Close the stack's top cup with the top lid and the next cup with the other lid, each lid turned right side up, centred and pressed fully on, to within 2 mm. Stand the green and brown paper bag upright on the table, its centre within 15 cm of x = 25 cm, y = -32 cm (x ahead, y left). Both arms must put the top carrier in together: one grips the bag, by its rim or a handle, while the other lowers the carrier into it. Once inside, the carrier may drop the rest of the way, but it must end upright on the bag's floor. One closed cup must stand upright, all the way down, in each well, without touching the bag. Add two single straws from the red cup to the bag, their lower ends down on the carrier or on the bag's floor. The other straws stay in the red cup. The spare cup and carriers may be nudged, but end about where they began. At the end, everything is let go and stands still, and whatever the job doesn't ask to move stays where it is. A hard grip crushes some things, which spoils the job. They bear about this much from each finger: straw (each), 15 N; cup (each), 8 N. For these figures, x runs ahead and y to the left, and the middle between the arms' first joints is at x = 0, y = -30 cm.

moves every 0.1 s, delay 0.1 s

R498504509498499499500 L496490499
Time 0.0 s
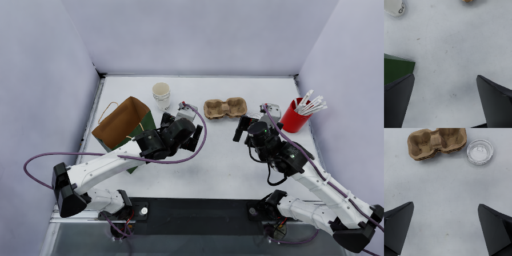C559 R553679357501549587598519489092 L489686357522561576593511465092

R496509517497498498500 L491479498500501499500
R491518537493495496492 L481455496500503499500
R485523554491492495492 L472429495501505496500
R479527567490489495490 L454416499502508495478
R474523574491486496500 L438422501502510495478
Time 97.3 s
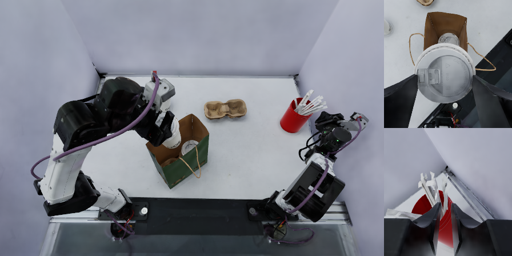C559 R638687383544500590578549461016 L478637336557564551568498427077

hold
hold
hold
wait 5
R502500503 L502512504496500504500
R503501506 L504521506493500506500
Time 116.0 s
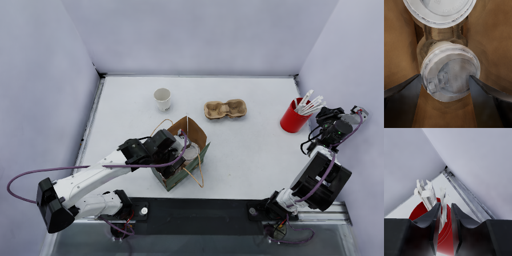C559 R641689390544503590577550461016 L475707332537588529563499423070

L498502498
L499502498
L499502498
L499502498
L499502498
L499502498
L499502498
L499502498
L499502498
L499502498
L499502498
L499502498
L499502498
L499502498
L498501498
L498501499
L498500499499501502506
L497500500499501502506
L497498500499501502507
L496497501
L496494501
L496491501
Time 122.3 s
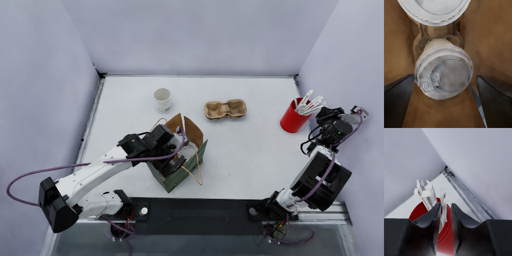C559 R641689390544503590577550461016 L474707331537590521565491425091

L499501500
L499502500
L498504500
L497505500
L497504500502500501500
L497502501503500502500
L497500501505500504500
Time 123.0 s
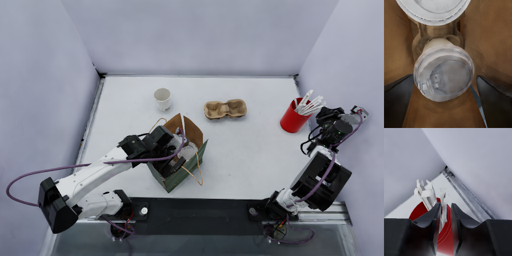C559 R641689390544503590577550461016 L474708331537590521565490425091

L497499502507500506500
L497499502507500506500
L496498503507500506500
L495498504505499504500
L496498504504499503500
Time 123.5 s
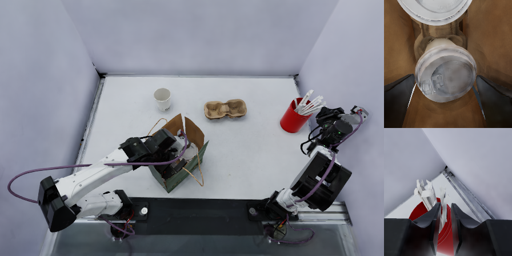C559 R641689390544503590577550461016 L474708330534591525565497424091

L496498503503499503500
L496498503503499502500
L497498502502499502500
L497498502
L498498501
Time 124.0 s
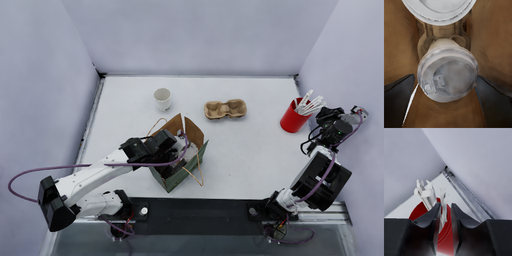C559 R641689390544503590577550461016 L473708331532591527566500424091

hold
L500498500
L501498500
L501498500
L502498500
L502498500
L502498500
L502498500
L502497500
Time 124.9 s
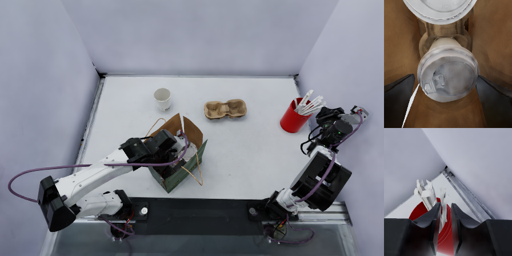C559 R641689390544503590577550461016 L473708331530591528566501425091

L502497500
L503496501
L503497501
L502498501
hold
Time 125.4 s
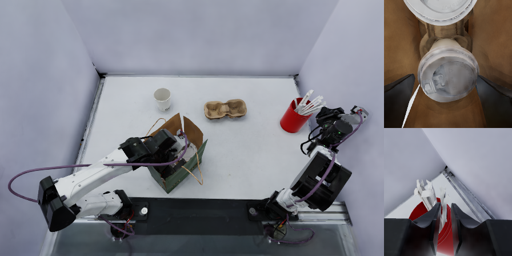C559 R641689390544503590577550461016 L473708331531591528566501425091

L501500500500501500495
L501499500500500499495
L501500500500500499494
L501500500500500499494
L501500501500500500495
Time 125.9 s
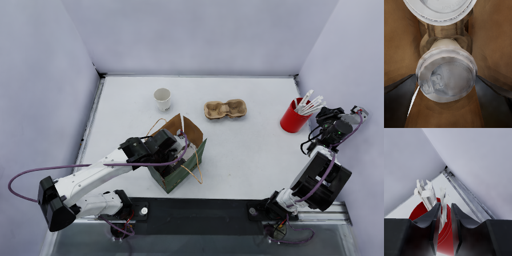C559 R641689390544503590577550461016 L473707331531591528566501425085

L501500501501500500494
L501500501501500500494
L501500501500500500494
L501500501500500499494
L501500501500500499495
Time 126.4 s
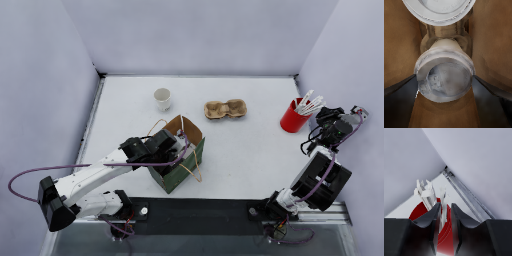C559 R641689390544503590577550461016 L473707331531591528566501425078

L501500501500500500495
L501500501500500500507
hold
hold
hold
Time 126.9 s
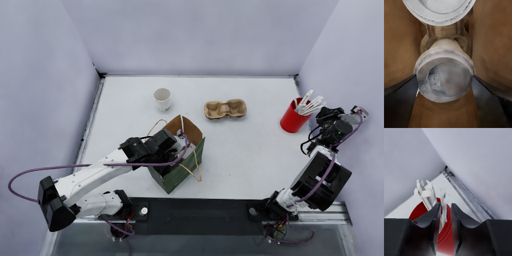C559 R641689390544503590577550461016 L473707331531591528566501425077

L501498501
L501496501
L501493502499500501500
L501492503496500502500
L502492504493500504500
L501494503491500505500
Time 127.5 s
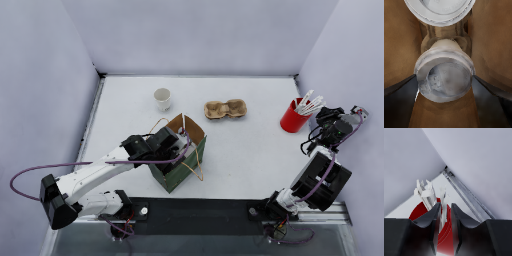C559 R641689390544503590577550461016 L475705333530591527566500425077

L500495502489500506500
L498496500488501507500
L497497497489501507500
L495499495490502506500
L493501492493502505500
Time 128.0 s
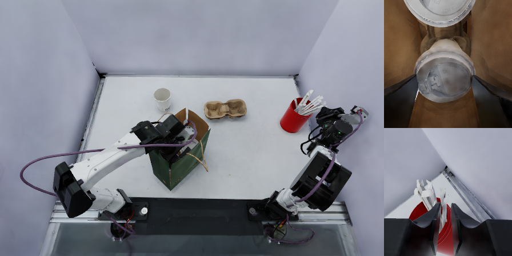C559 R641689390544503590577550461016 L478702337525595519568497426077

L492501492494502503500
L493501492495502503500
L493501492496502502500
L494501493496502502500
L493502493497502502500
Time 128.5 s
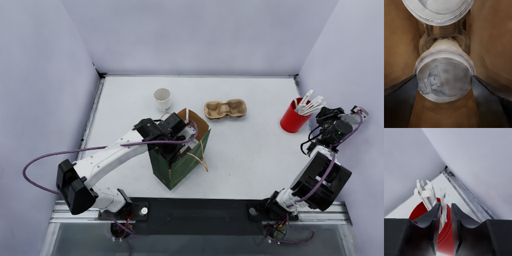C559 R641689390544503590577550461016 L477702336523596516567496426077

L494501494497501502500
L495501495
L497501496
L498500498
hold
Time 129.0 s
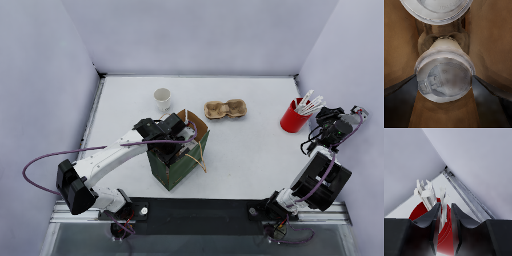C559 R641689390544503590577550461016 L476702335522597514567495426077

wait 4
L500502500
L500504500
L499507500
L499511500
L499512500
L499513501
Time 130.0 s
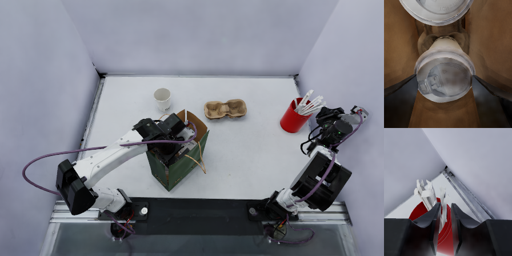C559 R641689390544503590577550461016 L476703334522597513567495426077

L500510501
L500508501
L500507501
L500506501
L500506501
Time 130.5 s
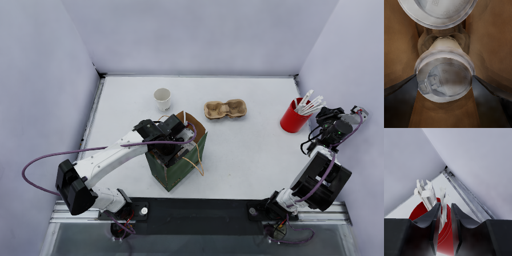C559 R641689390544503590577550461016 L475704334521597513567495426077

L501506501
L501505501
L501503501
L501502501
hold
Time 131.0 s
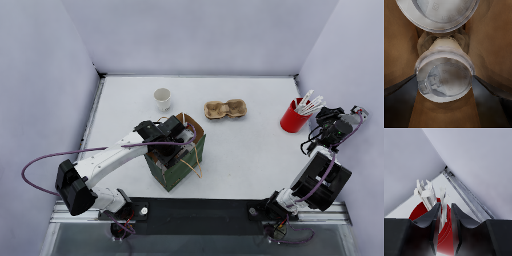C559 R641689390544503590577550461016 L475706334521597513567495426077

hold
hold
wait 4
L499501500
L499502500
L499503500
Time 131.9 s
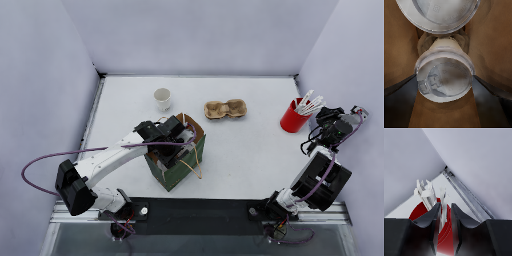C559 R641689390544503590577550461016 L475706335522597513567495426077

L500504502
L502504504
L503504505
L503505505
L503506506
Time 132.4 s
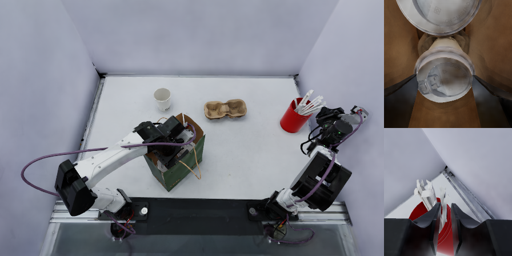C559 R641689390544503590577550461016 L475707335523596514567495426077

L503508506
L504509506
L504509506
L504508504
L503508502
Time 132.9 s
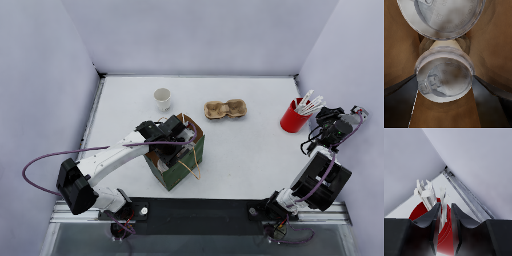C559 R641689390544503590577550461016 L476708337523596514567495426077

L502509500
L502509499
L500509500
L498509501
L498509501
L498509500
L498508499
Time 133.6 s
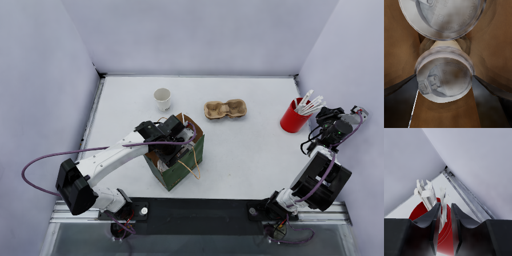C559 R641689390544503590577550461016 L476708337524596515567495426077

L499506498
L499506498
L499505498
L498505498498500502514
L498505499
L499505498
L499504499498501502494
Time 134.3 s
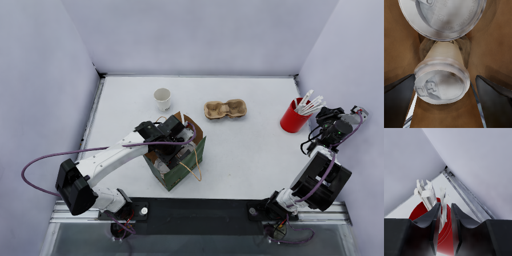C559 R641689390544503590577550461016 L476708337524596515567495426090

L499504499498500502495
L499504499498500502494
L499503498
L499501499
hold
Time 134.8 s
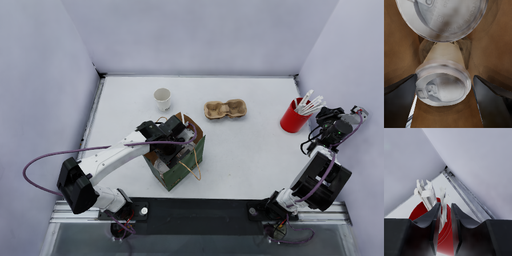C559 R641689390544503590577550461016 L476709337522596514567495426083

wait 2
L499497498
L499494498
L498489498500500500495
L498482498500500500495
L499479499501500499494
L501477500502500498494
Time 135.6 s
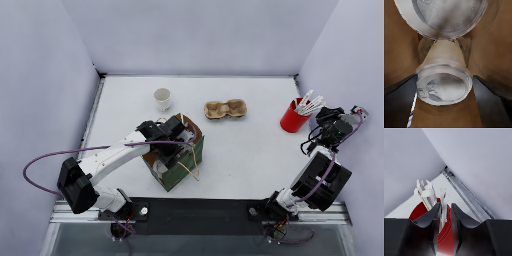C559 R641689390544503590577550461016 L475708336520597512567495426080

L502482502502500498495
L502485502502500498495
L503487503503500497507
L504488504503500497500
L505488504503500497500
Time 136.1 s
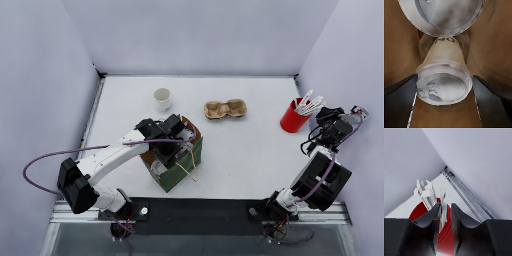C559 R641689390544503590577550461016 L474706335519598511567495426080

L505488504503500497500
L504489504503500497500
L503493503502500497500
L502496502
L501497501
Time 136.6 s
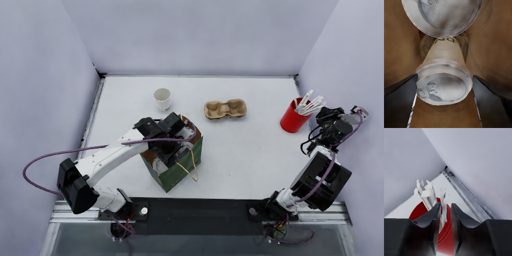C559 R641689390544503590577550461016 L475704336521597512567495426080

L501497501
L501498501
hold
hold
hold
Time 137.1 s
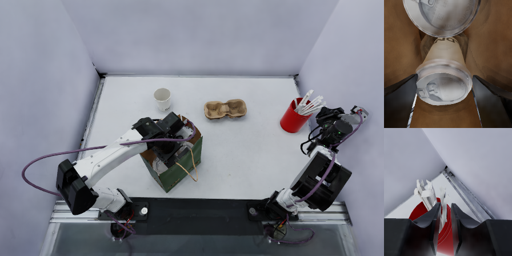C559 R641689390544503590577550461016 L475703336522597513567495426080

hold
L501501501500500501500
L501502501
L502504501498500503500
L502507501497500504500
L502508501496500505500
L501511500495500506500
L500511498495500506500
L499510497495500506500
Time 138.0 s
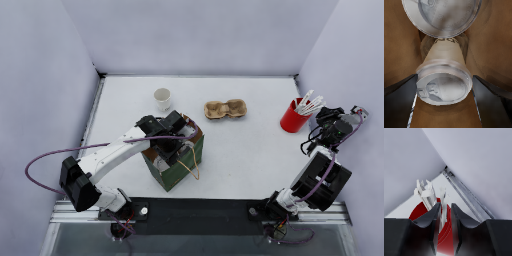C559 R641689390544503590577550461016 L476704337520597511567494426080

L499508497496500505500
L498506497497500504500
L498505497498500503500
L498505497498500503500
L498505497498500503500
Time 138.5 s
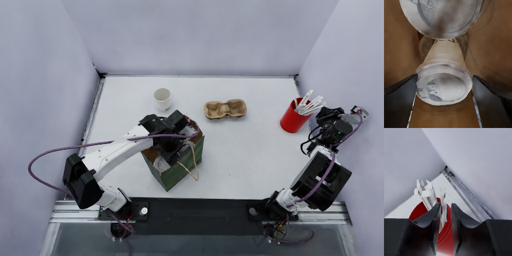C559 R641689390544503590577550461016 L476705337518598509567494426080

L498505498498500503500
L498504498
L498503499
L498501499
hold
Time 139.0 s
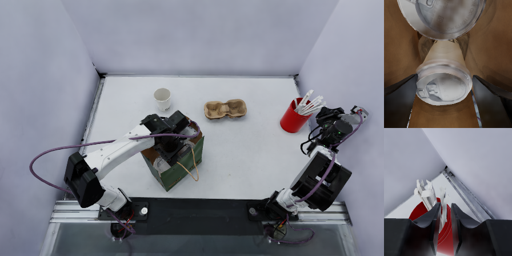C559 R641689390544503590577550461016 L476706337517598507567494426080

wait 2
L499501499
L500502500
L501504500
L501505501
L501506502
L501507502
L500507503
L499507504
L498508505
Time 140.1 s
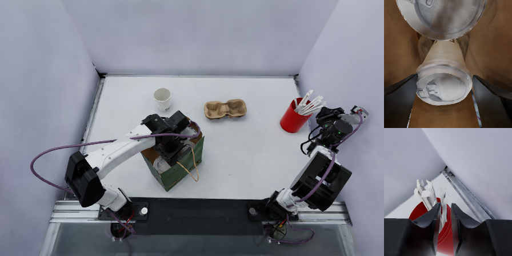C559 R641689390544503590577550461016 L476706337516598507567494426080

L498508506
L497509506
L496510506
L496510505
L496510503
L497510502
L497509502
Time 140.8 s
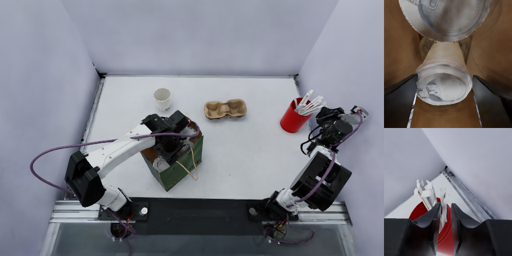C559 R641689390544503590577550461016 L475707337516599507567494426080

L499508503
L500507504
L501507504
L501507504
L501505503
L500503502
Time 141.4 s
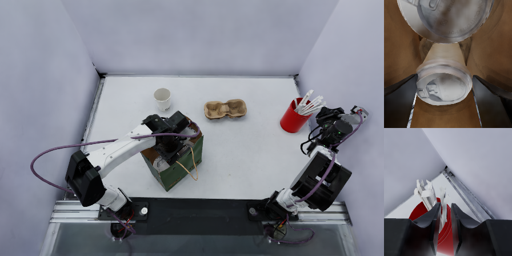C559 R641689390544503590577550461016 L475708337515599507567494426080

L500502502
L500501502
L500501502501500499514
L500501503501500499506
L499501503
L499501503
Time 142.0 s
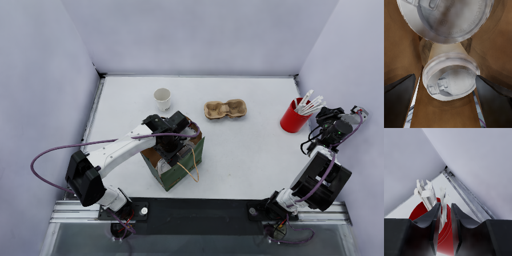C559 R641689390544503590577550461016 L475708337515599507567494426088

L500501502
L500501502
L500501502
L500498501
L501494501
L500487500504500496500
L500480499507500493500
L500476499508500491500
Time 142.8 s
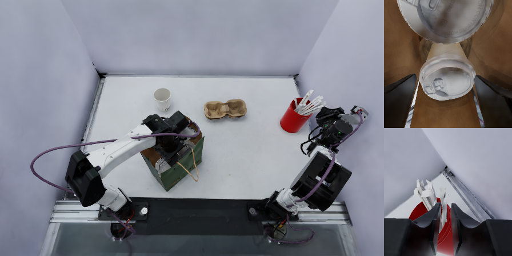C559 R641689390544503590577550461016 L475707337516598507567495426086

L499476498509500491500
L499486498505500495500
L500495499502500498500
hold
hold
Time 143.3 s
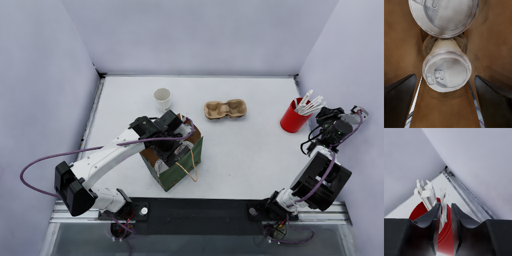C559 R641689390544503590577550461016 L475701337525596516567495426086

hold
R500500501 L500496499500500500479
R500500502 L500491499500500500479
R502501505 L500475500500500499476
R504501508 L500459500501500498489
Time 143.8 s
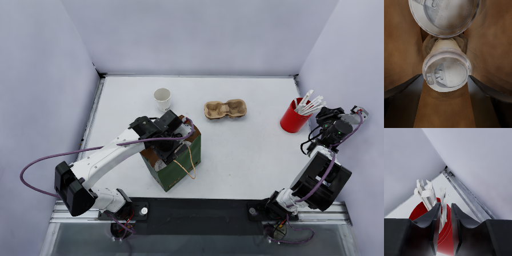C559 R641689390544503590577550461016 L475700337524596515567495426065

R505501510499501500500 L502437501505500495493
R505496511 L500426499506500493500
R504491509 L496423496507499492505
R504492506 L494425494507499492505
R503495504501501499490 L492444493508499491519
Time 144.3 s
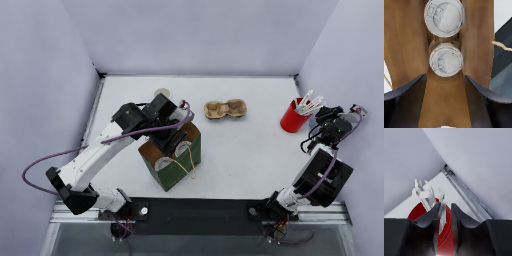C559 R641690392543505590577550461016 L478674339535590526566496425059

R503496504500501499490 L492461494509499491516
R503495504501501499494 L491478495511499490527
R503496503 L493480497515500487517
R503498501 L496483500515500486512
R502498500 L501484505515500487500
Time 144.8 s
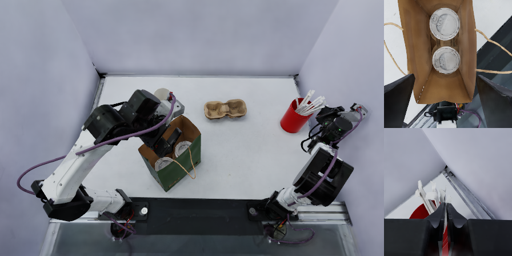C559 R642690393543504590577550461004 L474662336546581537565497424091

R502492500500501498500 L506487509511500491500
R503486500499501496500 L508493511506500495500
R503481499498500495500 L507495510504500497500
R502479498498500494500 L506497508503500498500
R499483497498500495500 L505497507502499498500
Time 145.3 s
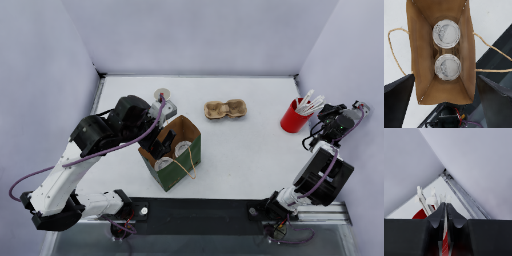C559 R643687394544504590578548460004 L474659336553573544565498424092

R498489496499500496500 L504498506
R498495496 L503498505
R497497497 L502499504
R497497497 L501500502
R497497497
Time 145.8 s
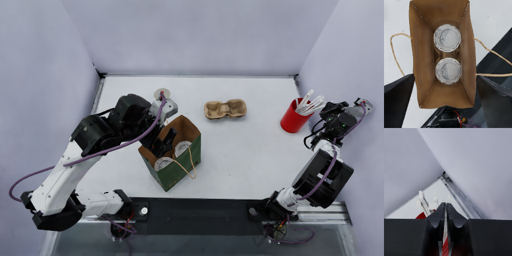C559 R644684393545503589579545459004 L475658338554571545565499424092

R497497497
R498497498
R498500499
R499502500
R499503500
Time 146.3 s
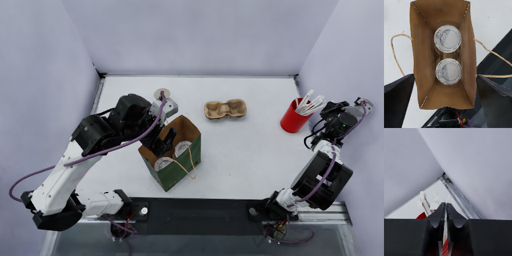C559 R643682393545502589580544459004 L475658338554571545565499424092

R499503500
R499503500
R499503500
R499503500
R499503500
R499502500
R499503500
R501495499499499499500 L484499509504492497500
R502488499498499497500 L467498520507483494500
R504470498497500492500 L439499534513468491500
R506450499497500487500 L422495543519458488500
R505428500498500482500 L414503547520454490500
R502421499497500480500 L414511548518454493500
